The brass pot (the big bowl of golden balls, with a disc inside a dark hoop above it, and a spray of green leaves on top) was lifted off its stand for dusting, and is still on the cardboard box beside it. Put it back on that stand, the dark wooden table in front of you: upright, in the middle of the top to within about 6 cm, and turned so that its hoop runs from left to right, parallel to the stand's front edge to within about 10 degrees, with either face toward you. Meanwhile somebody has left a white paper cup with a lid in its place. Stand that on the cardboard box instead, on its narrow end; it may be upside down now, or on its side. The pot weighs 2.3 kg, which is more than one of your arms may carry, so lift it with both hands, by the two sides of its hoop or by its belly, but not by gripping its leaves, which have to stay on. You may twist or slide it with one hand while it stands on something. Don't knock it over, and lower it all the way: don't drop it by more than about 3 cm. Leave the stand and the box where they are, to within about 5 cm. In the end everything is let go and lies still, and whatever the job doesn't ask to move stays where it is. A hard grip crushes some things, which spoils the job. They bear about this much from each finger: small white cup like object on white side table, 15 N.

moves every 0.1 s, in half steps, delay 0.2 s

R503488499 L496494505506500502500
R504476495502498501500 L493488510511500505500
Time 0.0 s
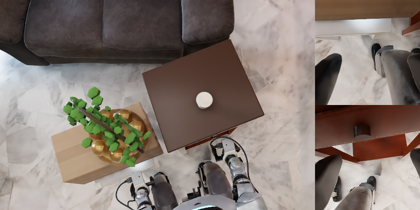C575 R545821287479570568597505525078e553749233 L453834244486590541595501531078e469749214

R500464500503494503500 L488484517517502507500
R500460506505494504500 L486480525518502510500e500502492
R499462502503496503500 L484480524520502510500
R499470504 L487486515515502507500
R499472502503498503500 L489486507511500505500
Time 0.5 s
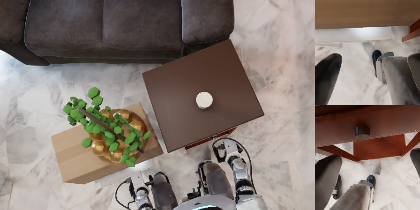C575 R546816285477570568596505527078e555749224 L451832247483586549595501530078e470750211

R499468502505496504500 L486486506510500507500
R500464500505496504500 L482480511512500508500
R500462500506496502500 L483478514514500509500
R502462501506496502500 L485478514514500509500
R503462499505498504500 L486478512514502509500
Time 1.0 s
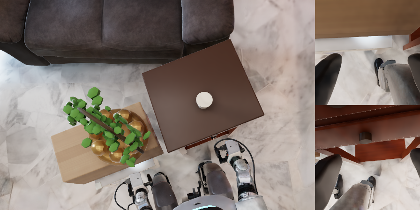C575 R547810284475568569595505530078e556749218 L449829248480581555595503530078e470750210

R502460501505498504500 L486478512514502509500
R501468503 L486482510510502507500
R501446503508496502500 L493470510512510510500
R503420499511494504500 L497456510515518513500
R496398505515494505500 L503438518522526517500
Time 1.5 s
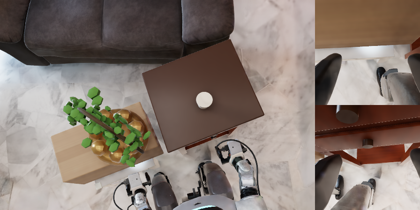C575 R547803284473566570595505532078e557747213 L447825249477575562595506529078e471750206

R488392513518494503500 L508428528527532521500
R483396522518494503500 L514426528531534522500
R480402523516496503500 L519426525533534523500
R476416528514496502500 L521426519533532521500
R475424534512498502500 L524424516536532520500
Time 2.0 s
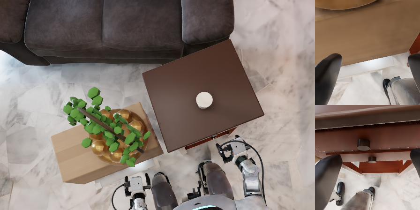C575 R545783286468558575593503536078e559745208 L449814251481561577598514513078e473749194

R473440538510498503500 L522422515536532518500
R475452538508498502500 L524424512535532515500
R482470530 L518436508528526511500
R487480523502498501500 L515448507523522507500
R490486518 L511458505519518506500
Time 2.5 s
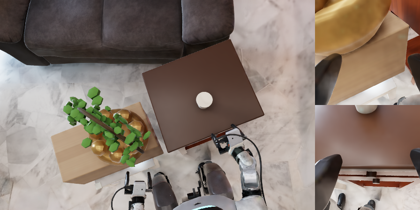C575 R539769294465550579592502539078e558747214 L453799254494539592597525496078e471748190

R488486519504498501500 L510460501517516505500
R491490516 L504470499512512502500
R491490516 L502468501512512502500
R490490518 L503464503512512502500
R490490518502500501500 L503462503514514502500
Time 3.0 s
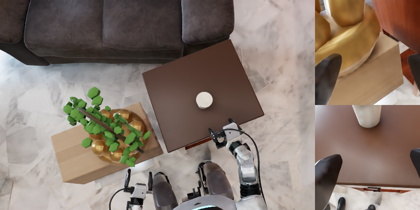C575 R537766299464549580592502540078e558748219 L456791255506527596594530486078e469747189

R492492518 L502458507515514500500
R492492518 L501464504513514500500
R492492518503498499500 L500464506511512499500
R493492517 L500462508511514499500
R493492517 L501460511511514499500
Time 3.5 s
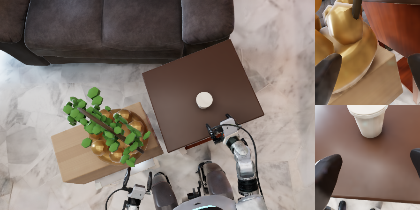C575 R534765303464548580592502540078e556749224 L457785256516520597593531478078e466746188

R493490517502500501500 L499462510511514499500
R495492517 L498460512511514497500
R496494511 L498472508509510499500
R496494511 L495472509507508498500
R496492511503500499500 L495474511507508498500
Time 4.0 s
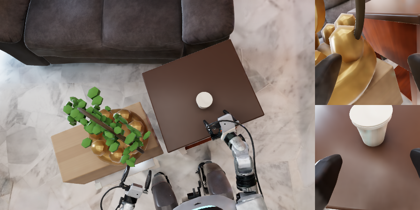C575 R532763307462547580591502541078e556749228 L458778259527513595590532470078e463745189

R495490515 L494472513505510497500
R496492513 L496472513505510497500
R496492511504500499500 L495474511504508499500
R497494510 L495476511505508497500
R496492511 L495480511504506499500
